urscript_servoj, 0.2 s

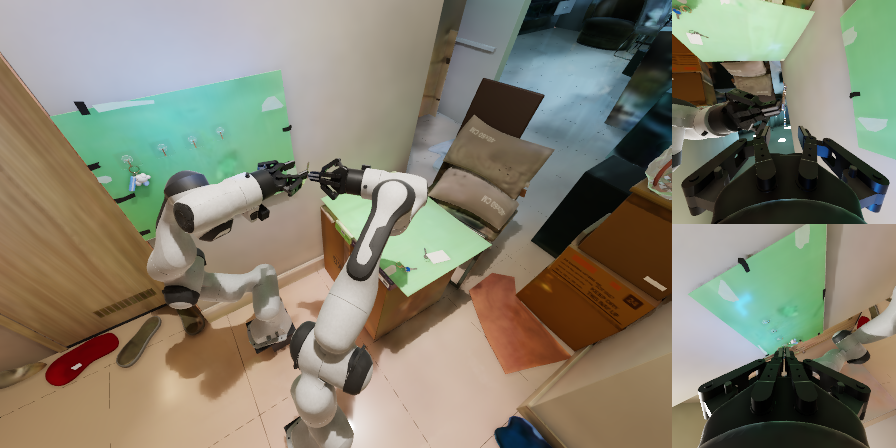R joints 8 -1 21 -71 91 78 2, 246 200 1009, -66 75 -6, -31 -34 -89, 3. L joints -17 -60 -14 -102 41 105 108, 189 199 1052, 92 34 -17, -31 93 17, 45. Camera -40 -421 1512, 35 60 -72, 86 -50 0
servoj([0.1450, -0.0223, 0.3644, -1.2404, 1.5944, 1.3557, 0.0367]) # right
rq_move(247) # right
servoj([-0.2900, -1.0454, -0.2371, -1.7754, 0.7132, 1.8272, 1.8890]) # left
rq_move(119) # left

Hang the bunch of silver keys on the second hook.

rq_move(255) # right
servoj([-0.2935, -1.0297, -0.2096, -1.7897, 0.7241, 1.8656, 1.8882]) # left
rq_move(190) # left
